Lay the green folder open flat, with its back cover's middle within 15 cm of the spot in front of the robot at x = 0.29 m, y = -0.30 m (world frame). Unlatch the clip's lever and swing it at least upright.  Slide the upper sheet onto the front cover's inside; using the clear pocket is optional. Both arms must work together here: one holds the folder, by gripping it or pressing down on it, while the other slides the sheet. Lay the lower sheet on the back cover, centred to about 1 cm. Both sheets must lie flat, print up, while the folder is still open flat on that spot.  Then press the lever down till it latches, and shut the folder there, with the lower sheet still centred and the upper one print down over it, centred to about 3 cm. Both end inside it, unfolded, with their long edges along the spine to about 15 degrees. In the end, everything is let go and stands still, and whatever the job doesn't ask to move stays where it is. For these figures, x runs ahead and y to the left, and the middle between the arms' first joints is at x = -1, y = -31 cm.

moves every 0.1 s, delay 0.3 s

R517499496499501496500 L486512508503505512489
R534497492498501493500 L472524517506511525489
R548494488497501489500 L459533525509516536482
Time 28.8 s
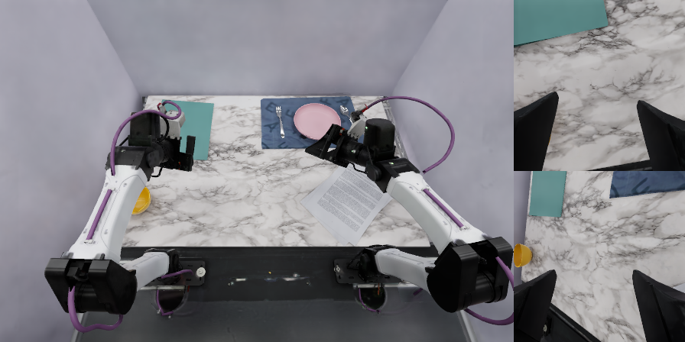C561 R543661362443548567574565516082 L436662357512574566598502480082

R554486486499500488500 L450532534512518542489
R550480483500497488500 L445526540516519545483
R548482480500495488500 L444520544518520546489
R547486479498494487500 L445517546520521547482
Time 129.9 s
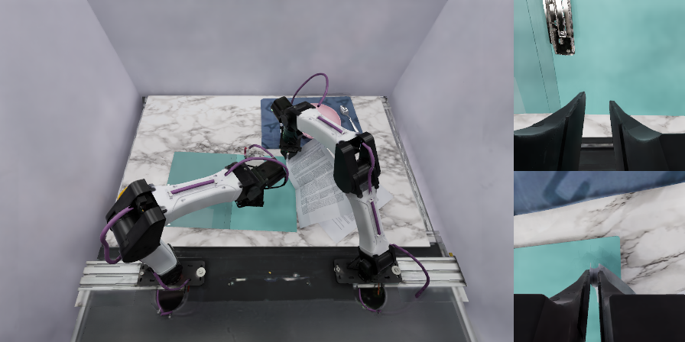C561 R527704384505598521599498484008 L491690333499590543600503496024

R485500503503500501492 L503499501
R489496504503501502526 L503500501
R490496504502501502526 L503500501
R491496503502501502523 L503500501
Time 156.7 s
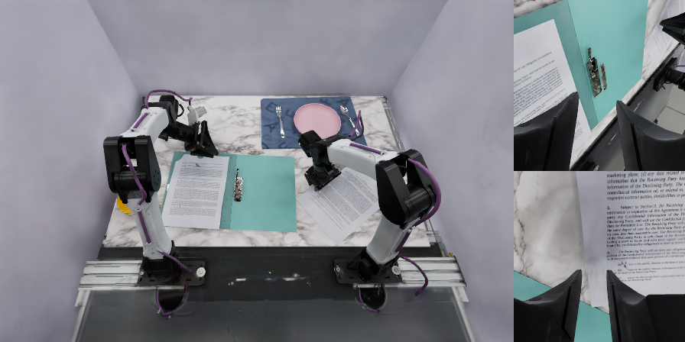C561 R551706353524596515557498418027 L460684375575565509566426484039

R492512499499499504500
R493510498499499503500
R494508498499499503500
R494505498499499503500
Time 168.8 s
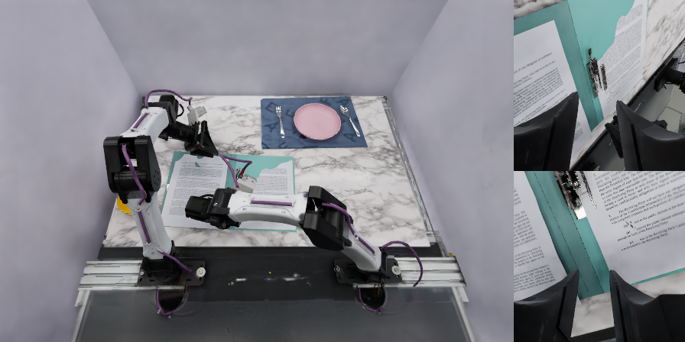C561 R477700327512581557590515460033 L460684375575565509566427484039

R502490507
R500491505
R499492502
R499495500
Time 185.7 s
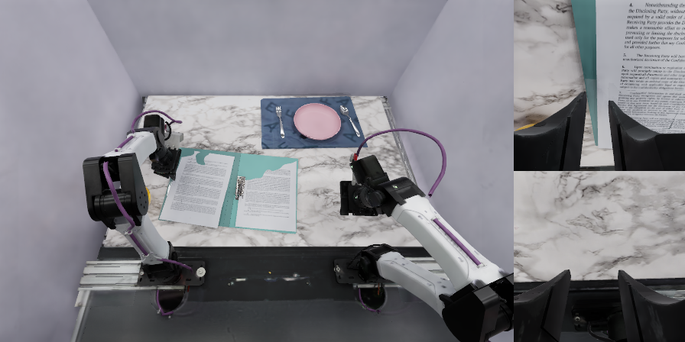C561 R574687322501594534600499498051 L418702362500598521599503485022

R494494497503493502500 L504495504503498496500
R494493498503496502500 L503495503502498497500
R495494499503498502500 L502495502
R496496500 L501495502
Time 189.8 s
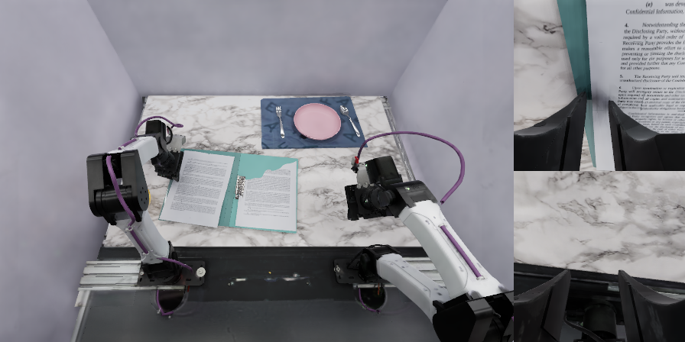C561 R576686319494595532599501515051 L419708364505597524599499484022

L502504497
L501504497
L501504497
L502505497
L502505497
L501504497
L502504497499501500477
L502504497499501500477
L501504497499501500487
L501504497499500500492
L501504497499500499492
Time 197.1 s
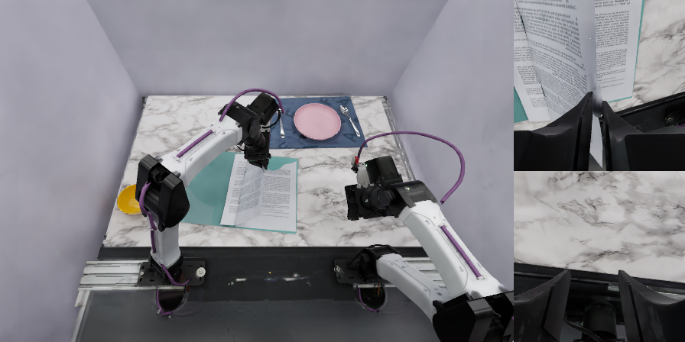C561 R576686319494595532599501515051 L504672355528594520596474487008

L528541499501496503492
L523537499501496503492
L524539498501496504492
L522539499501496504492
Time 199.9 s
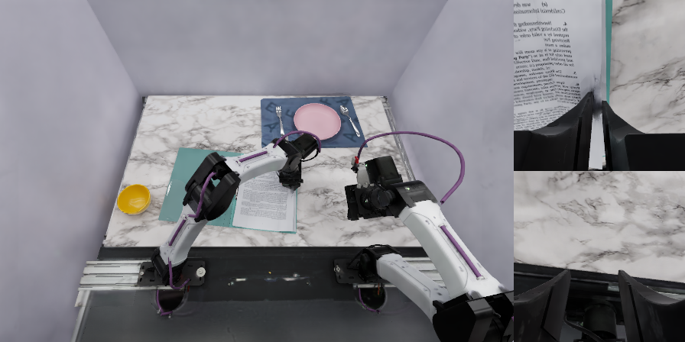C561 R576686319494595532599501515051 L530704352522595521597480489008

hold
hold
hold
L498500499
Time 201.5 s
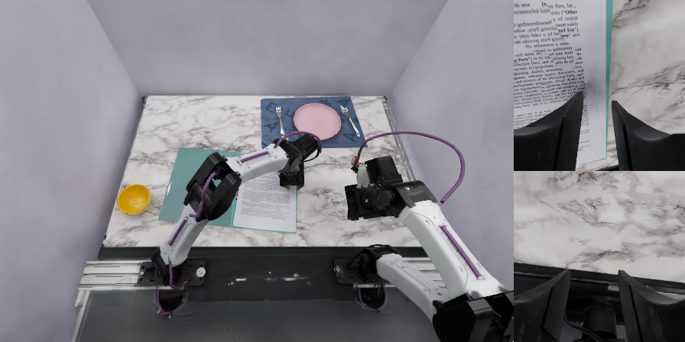C561 R576686319494595532599501515051 L531705353521595522598481490029

L497465500500500484500
L499450505502500479500
L477448519503500478500
L454456527503500481500
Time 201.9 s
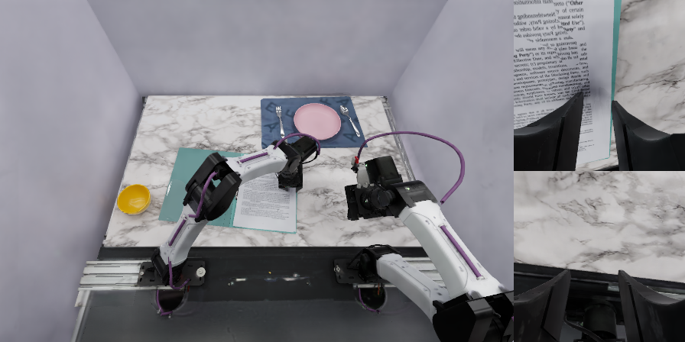C561 R576686319494595532599501515051 L529706350521596520598480490029

L433469530501501485500
L427475531502503487500
L428477528502506487500
L430477524503508486500
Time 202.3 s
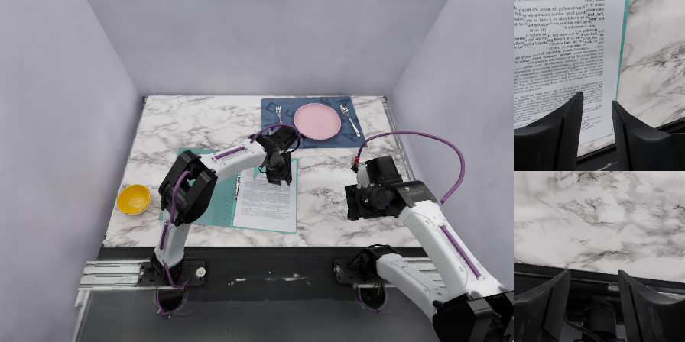C561 R576686319494595532599501515051 L518695354534592520594466495029

R477506496496492498500 L430475522503509486500
R454512493493485497500 L428476520502509487500
R434518490490479496500 L427480518503509487500
R431519492491481495500 L428484517503508486500
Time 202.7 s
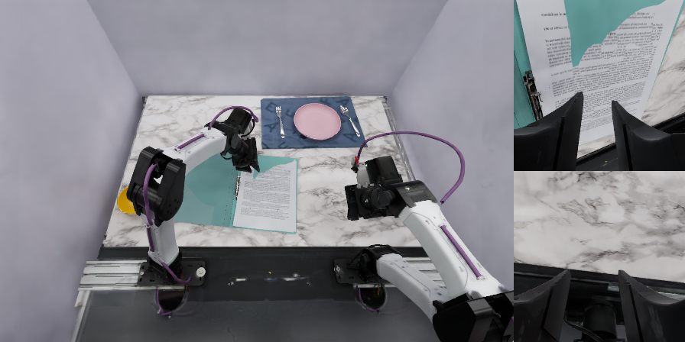C561 R575686319494595532599501516051 L492692365541589521591459500029

R432517497493485495500 L430487522506507483500
R430515500495485497500 L432491527508506481500
R430515501495485498500 L432499530508505480500
R432518499494483498500 L433504529508504480500
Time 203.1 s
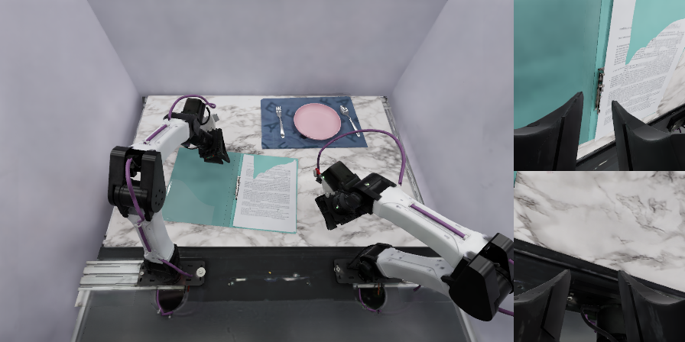C561 R557693314493599515590499543051 L465689372548585522587450502029

R451522500496489499500 L433503529509504480500
R467525503498495501500 L434500529510503479500
R485526505 L443503527510504481500
R490525506 L454508522509504482500
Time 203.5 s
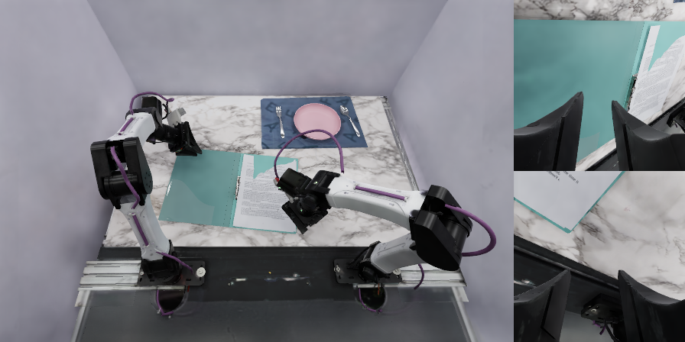C561 R536699313497600507579498561051 L440691382558576528579439503029

R494523504 L474517514506505486500
R498522502 L489524510505505489500
R502516499 L500520505504504491500
R504510498 L503515504505503493500
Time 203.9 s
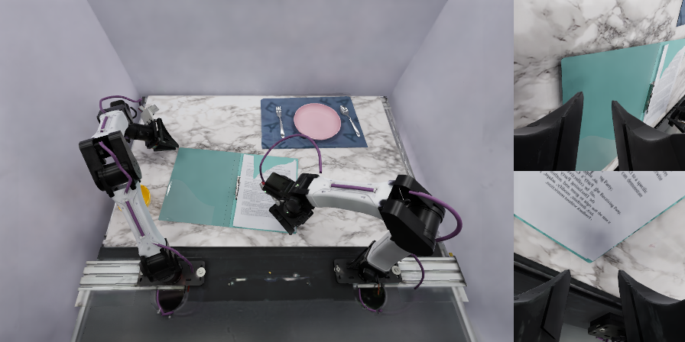C561 R529705315495600506577500564051 L417697392566567534571430500029

R506507497 L503509505506502494500
R507506496 L503508505506502494500
R508506496498501498500 L503507504505502494500
R508505496498501498500 L504507502504501494500
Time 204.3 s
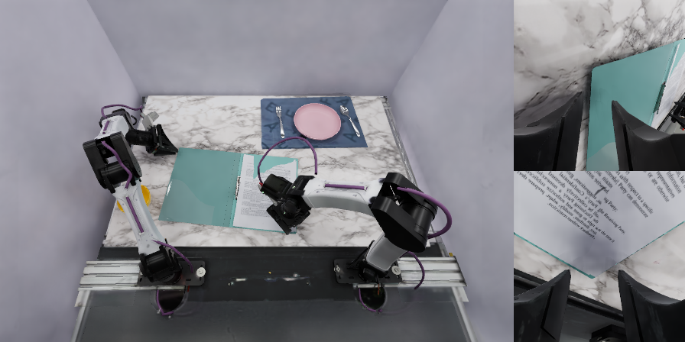C561 R527709316494600507577500564051 L416705393569565532569427500029

R507504496 L504503501504501494500
R504503497 L504500501504501494500
R502501498 L504500501503501494500
L503500501503501494500
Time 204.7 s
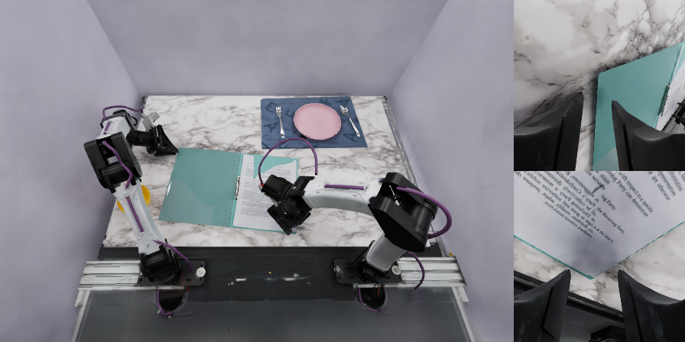C561 R528710315495600506577500564051 L415707394569564532569427498029

L503500500503501495500
L502501500502501496500
hold
hold
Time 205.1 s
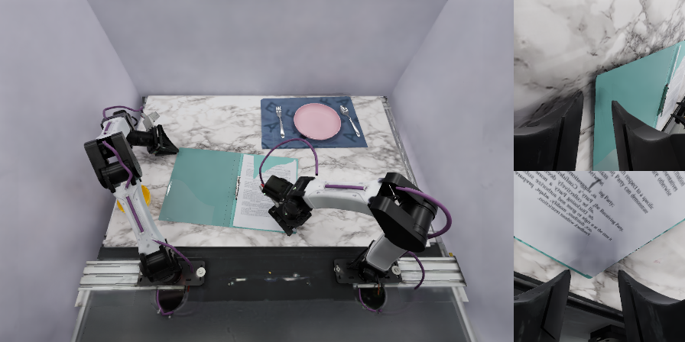C561 R529710315496600506577500563051 L416707394571562533567426496029

hold
hold
hold
hold
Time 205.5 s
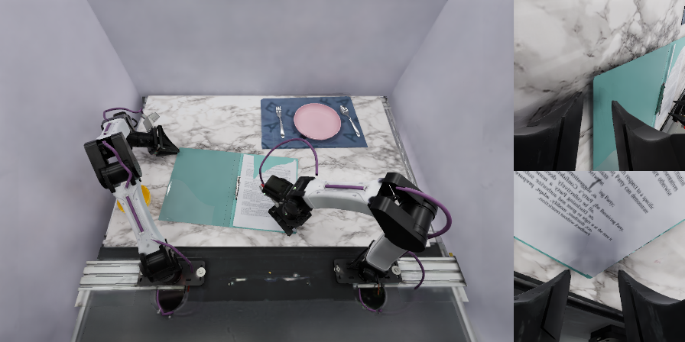C561 R529710315495600506577500563051 L417707394573559534564424494029

hold
L506501499
L512501498
L518501498
L522501497
L521496498499500504500
L521490499499500505500
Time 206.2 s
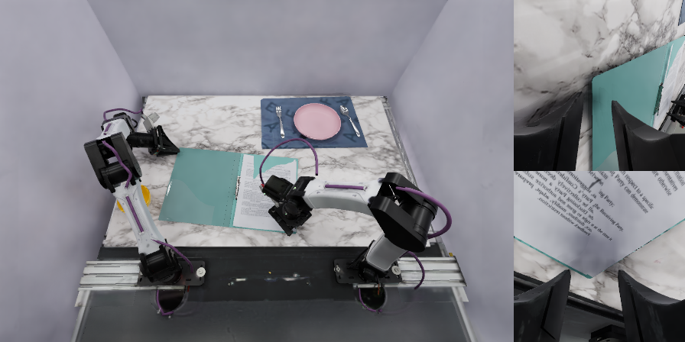C561 R529710315495600506578500563051 L417707394575557535562422494029

L518479500499500505505
L514469499499500505505
L514457499500500505500
L514445499500500505500
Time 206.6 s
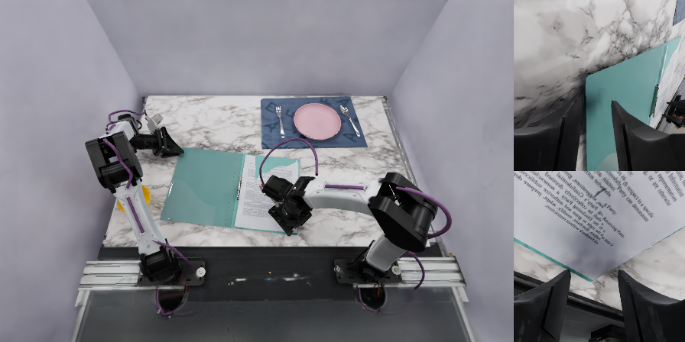C561 R529710315496600505578500563051 L422707393575556535561421495029

L517435498501499505500
L520429498501499505500
L519436499501499505500
L522438498501499507500
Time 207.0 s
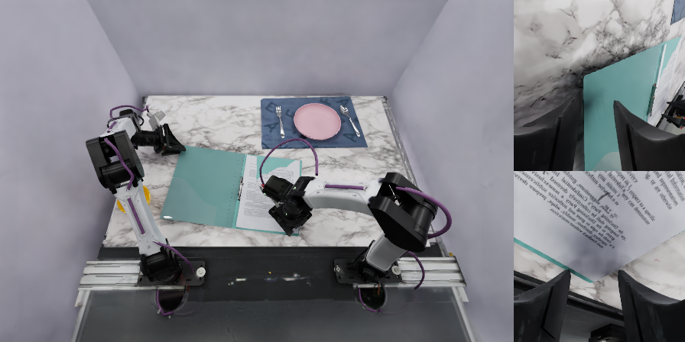C561 R529710315496600505578500563051 L424702393573559534564423495033

L524440497501499509500
L524444496501498511500
L528441497503497514500
L529440497505496516500
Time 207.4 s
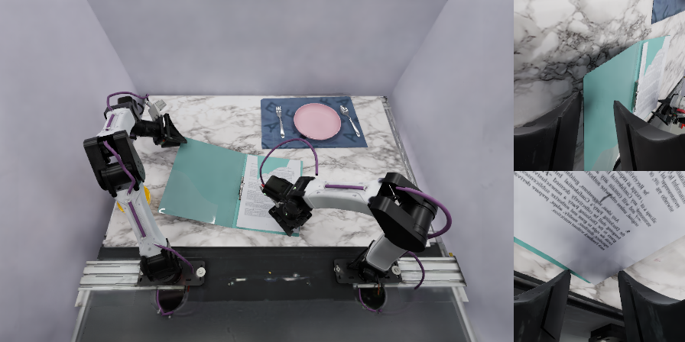C561 R529710315496600505578500563051 L429689392571562533567426494033

L528444497506495516500
L530447496508494517500
L530451495509493519500
L527457496509492518500
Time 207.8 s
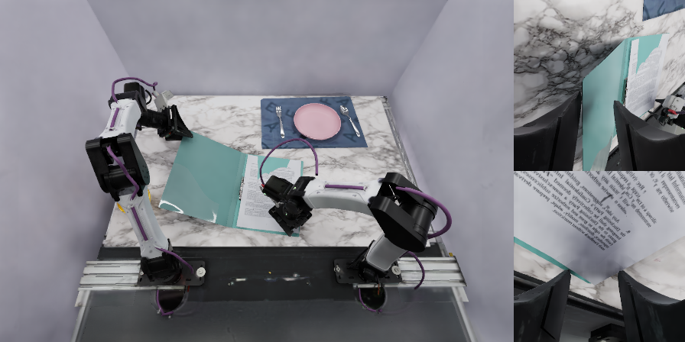C561 R529710315496600505578500563051 L437678391564569533575434493033

R501488499 L532459494511491521500
R503475498 L535460494513490523500
R506465497 L536464488516489523500
R506457499 L534465484519489521500
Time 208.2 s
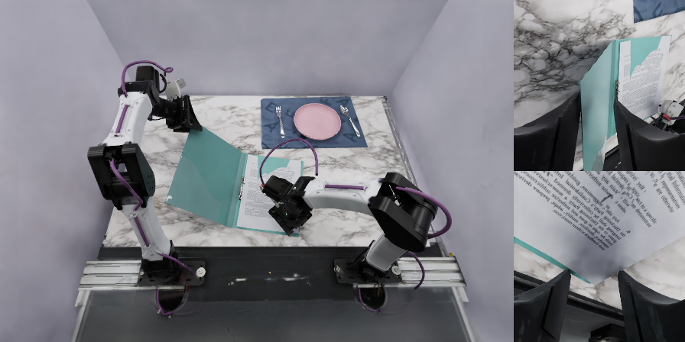C561 R529710315496600505578500563051 L447666389553576538584447489033

R505459500 L520470486518488517500
R516466504504505502500 L510472483517488513500
R528473508505508502500 L504476480515489511500
R534476510507511502500 L503480473513490509500
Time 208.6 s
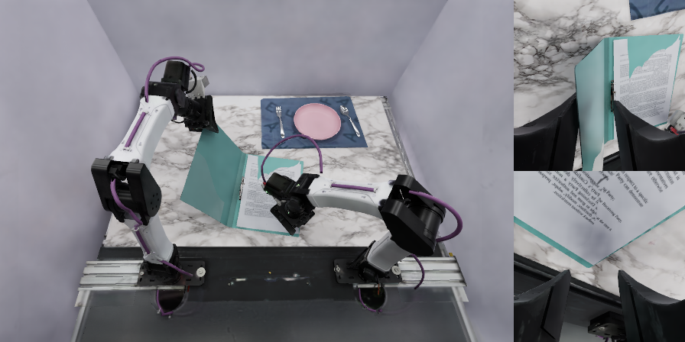C561 R530703314496600505578500563051 L462660383536582544593467485033

R540479511508512502508 L505478468513492508500
R541482511508511501508 L507477466513493507500
R541484512508511500505 L505479465512492507500
R541485513508511500500 L501482463512492505500
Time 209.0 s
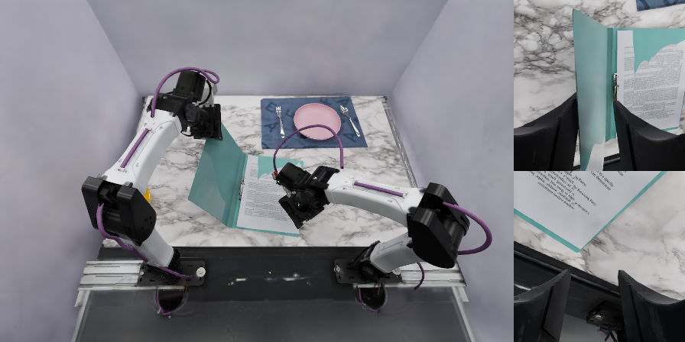C561 R536696317492599510583501555052 L465658373525583551597480486033

R541485512509510500500 L497486461511491504500
R541485512509510500500 L494489458511491503500
R530489507507505499500 L493488474510491501500
R529489508506505499507 L493489473510492501500
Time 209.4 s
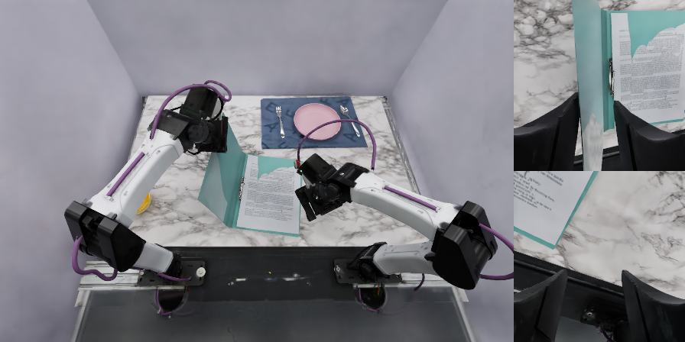C561 R547691322490598519591501542059 L469655360520581555598487483033

R531490508506505499507 L492492471509491501500
R537489510507508499505 L492495461509492502500
R529490507506505499500 L493492470508493500500
R528488507506504500500 L490491472510491500500
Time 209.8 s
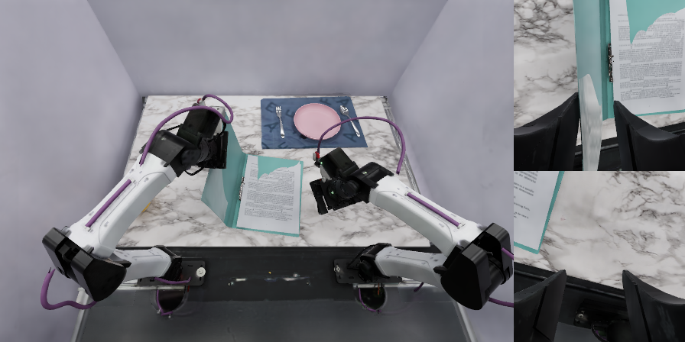C561 R555687326490596527595501531063 L469654349518578560598490484033

R531488508506506501500 L490494471510491500500
R534487510507507501500 L491498467510492501500
R523490506506504501500 L493497465513494500500
R507494501504498500500 L492496469516493498500
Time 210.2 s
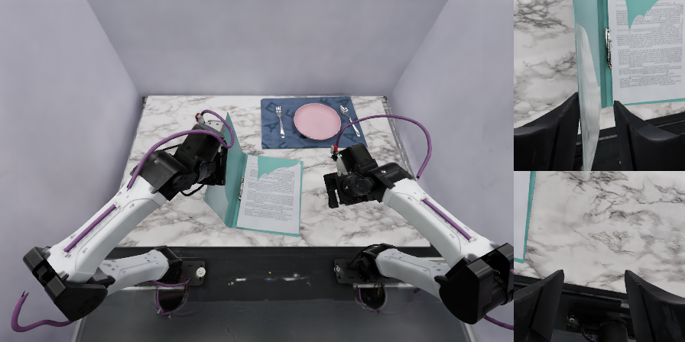C561 R565684330492594534598501521065 L469653337517576563598492482033

R498497499502495500500 L498498474517494499496
R497498498501495500500 L502497481518494498500
R497498499501496500500 L512495495518494500491
R497499499501496500500 L518495504517495501493
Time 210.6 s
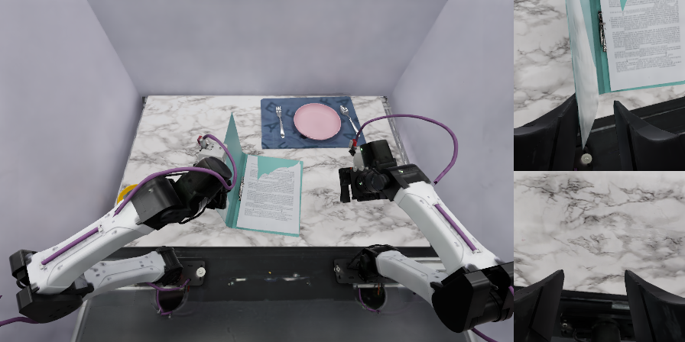C561 R573682332495592539599500511065 L471654323520571567597495476033

R498498499501497500500 L513493511515494500495
R498499499 L514493512514496503500
L516491511515499505500
L513489509514500503500
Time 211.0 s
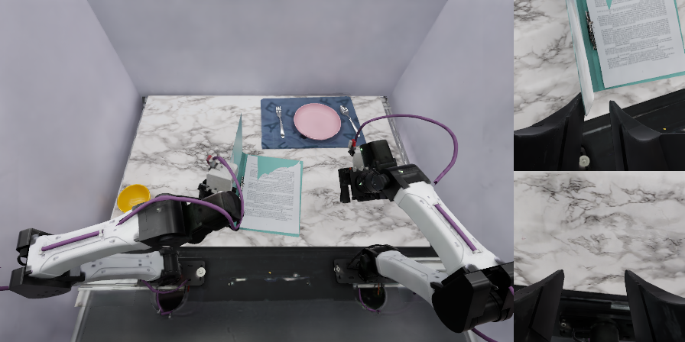C561 R572682332494592539599500513065 L477656317522565573595502469024

L514487509514501504500
L513484510514502503500
L514484510514502504500
L512482510513501501500
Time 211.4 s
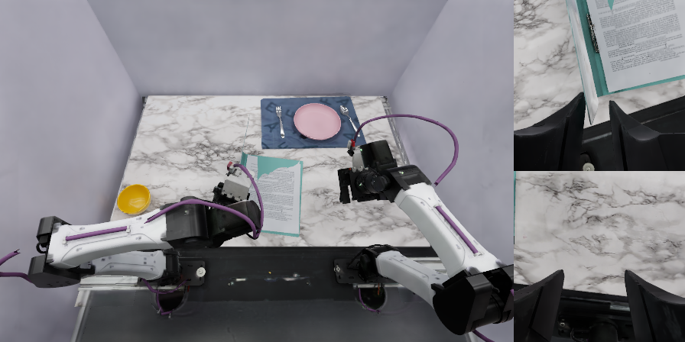C561 R572681332494591540599500515065 L481659317517564575593514467024

L511480510512500500500
L511478509512500499500
L513479508512501500500
L513481508512502500500
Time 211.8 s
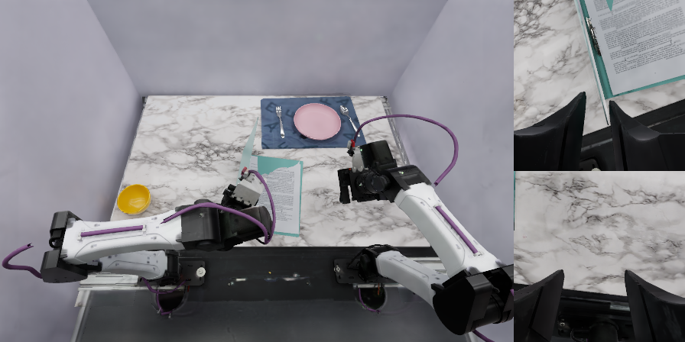C561 R572682332494591540599500515065 L484661317516562577589524462024

L512481508512502501500
L509480508512500498500
L507479508511499496500
L505479508510497494500
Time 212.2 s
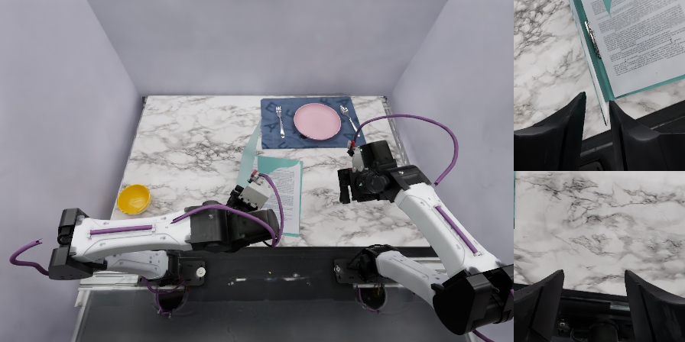C561 R572682332494591540599500515065 L486661318516561578586531459024

L504479509510497494500
L504479508510497493500
L504479508509497493500
L503481508508497494500
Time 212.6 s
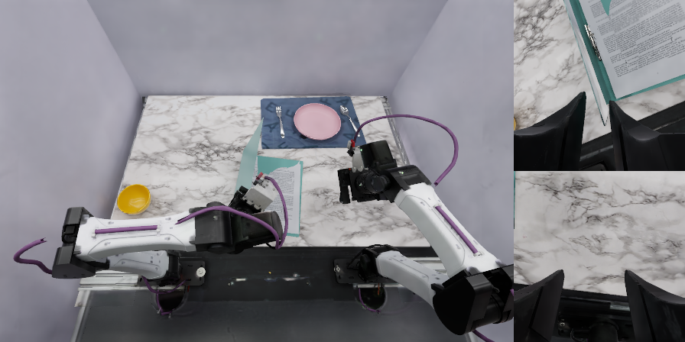C561 R572682332494591540599500515065 L488661318516560578584534457024

L501483507507497495500
L499489505505497497500
L498493503503498498500
L498497501
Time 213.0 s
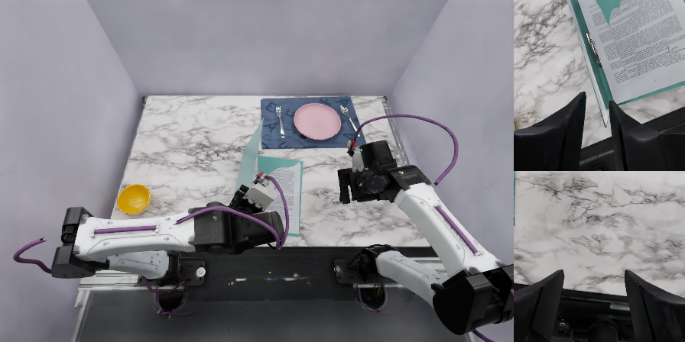C561 R572682332494591540599500515065 L489658319517556581585533459024

hold
hold
L500502499
L500503499
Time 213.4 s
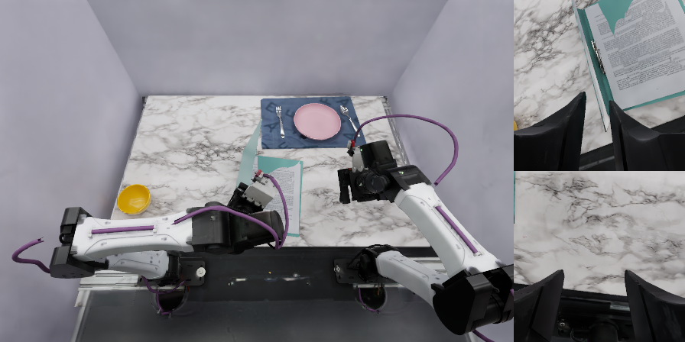C561 R572682332494591540599500515065 L489656320517552584586533462024

L500502499
L500502499
L500502499
L500502499
L500502499
L500502499
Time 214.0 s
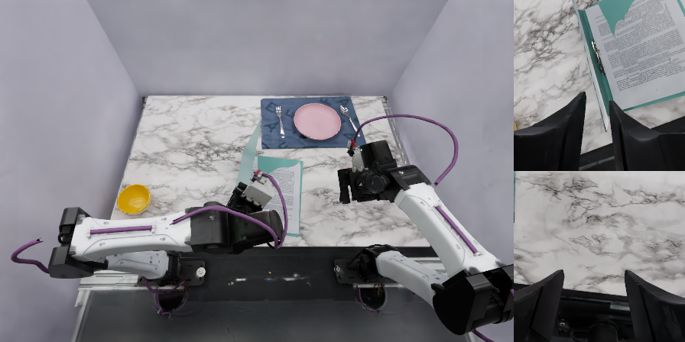C561 R572682332494591540599500515065 L489655320517552584587533462024

L513509496502504506500
L526515494506508511500
L537524492508511517500
L541527495510512519500
L538530498510513522500
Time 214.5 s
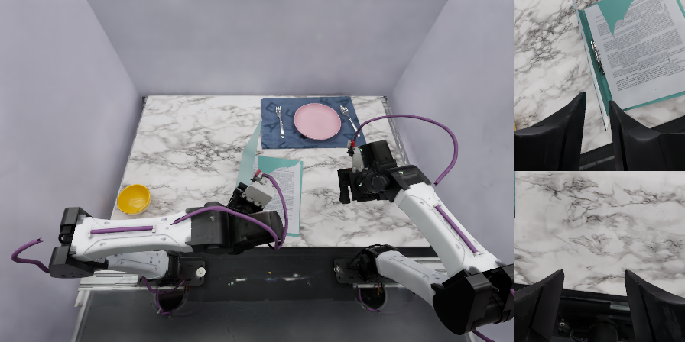C561 R572682332494592540599500515065 L490656319517552584586534461024

L535532500510514523500
L532537501510515525500
L529541501510516526500
L524544502510516528500
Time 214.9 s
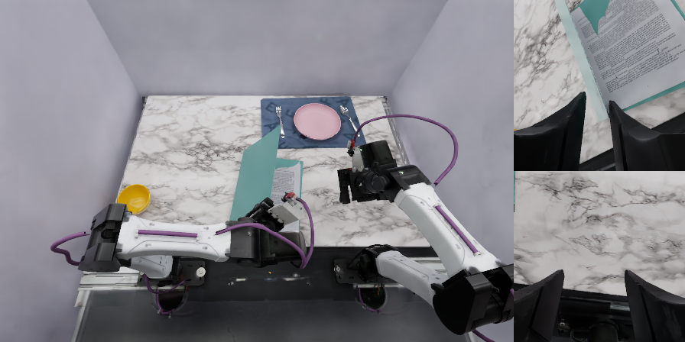C561 R572682332494592540599500515065 L501667316517551584572552453024

L518546502510517529500
L512548503510517531500
L509548502510517532500
L508544502510516530500
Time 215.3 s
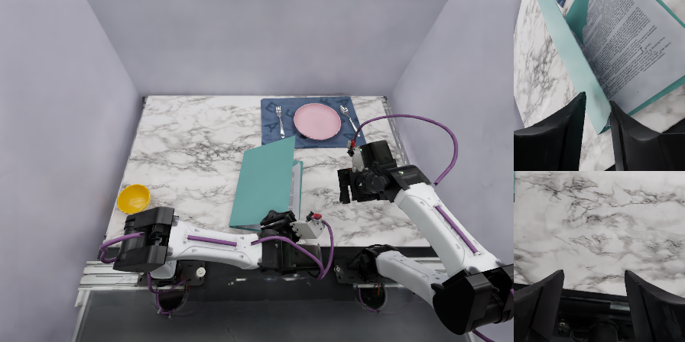C561 R572682332494592540599500515065 L511679316518550584550569448024

L506540502509516528500
L503535503509514525500
L501531503508513523500
L499524499507510519500
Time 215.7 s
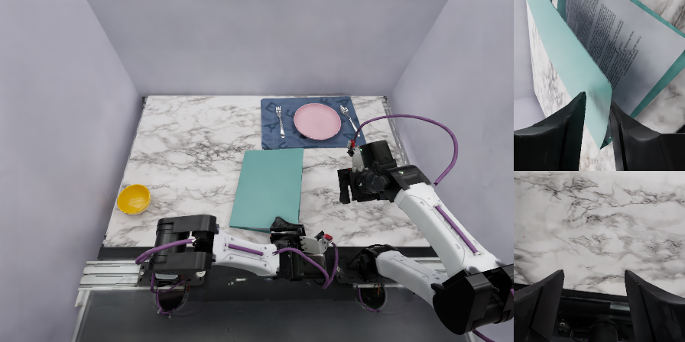C561 R572682332494592540599500515065 L516694315518551584520582447024

L496518494507508516500
L494509488506505511500
L492503484505503508500
L488496485504501506500
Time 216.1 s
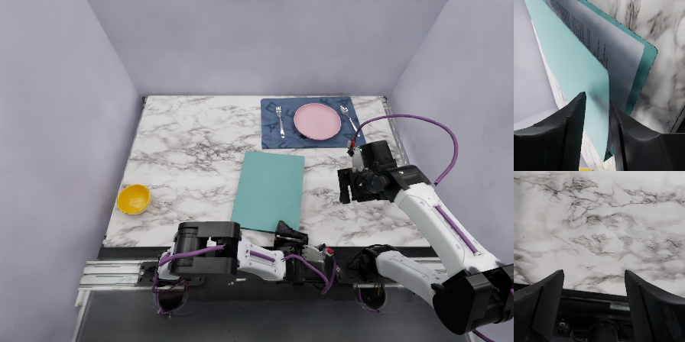C561 R572682332494592540599500515065 L518703315519550584499586449024

L486491487504500505500
L480479495503499504500
L475468501503499503500
L469459507501497499500
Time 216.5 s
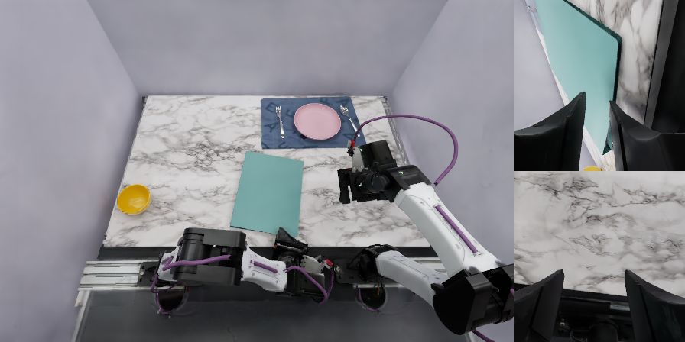C561 R572682332494592540599500515065 L517704309520550584491587451024

L462457510499496497500
L448468518493490494508
L437480523487485491508
L429489529481481488513
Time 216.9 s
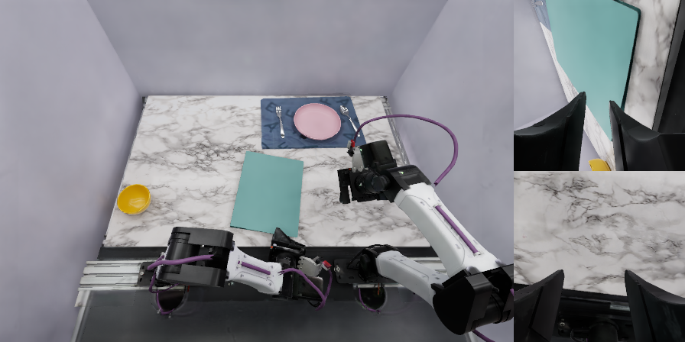C561 R572682332494592540599500515065 L514696308520550584492587451024

L427493529477479486508
L430496524475480485513
L432499520473482485509
L433502517472483485514
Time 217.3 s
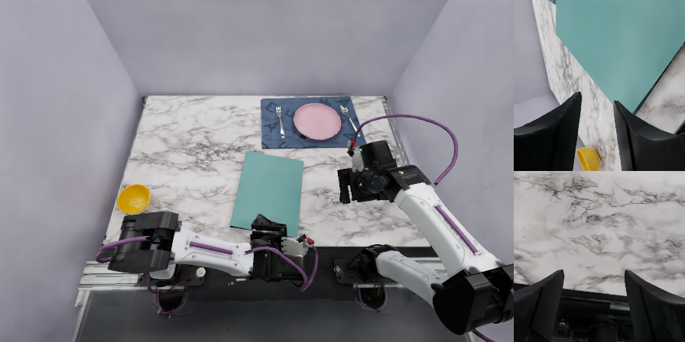C561 R572682332494592540599500515065 L498685316516555582513581443035

L435504515472485485509
L438505513471487485513
L441507511471490485508
L444507509470492484514
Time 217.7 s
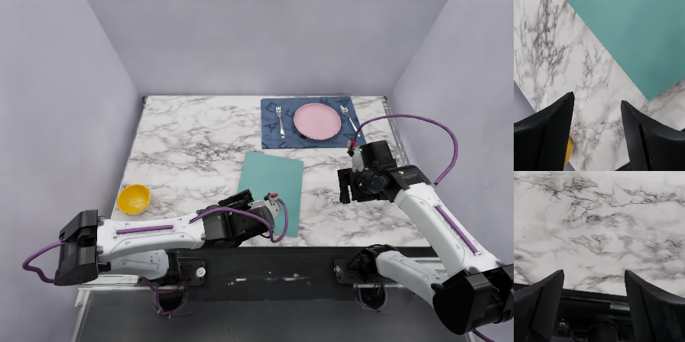C561 R572682332494592540599500515065 L478678326512568572547560436051

L451503508471494482509
L477499503479501484506
L500499497487508488500
L516505491492514493500
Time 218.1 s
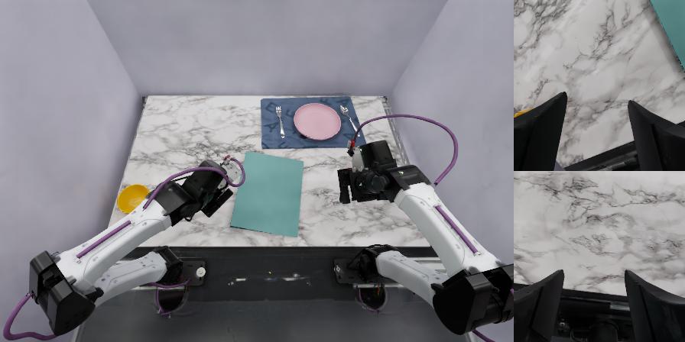C561 R572682332494592540599500515065 L454677334507582557573535441066

L514505491494511495500
L510503495496508497500
L508503497497507497500
L506502498498505498500
